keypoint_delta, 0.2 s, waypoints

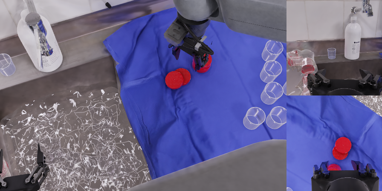R 121 908 493, 6 100 2, -80 4 59, 63. L -297 881 245, -16 27 95, 99 -1 17, 89. Camera 978, 0 92 40, 100 0 0

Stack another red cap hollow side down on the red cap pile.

R464519478502497486511501511
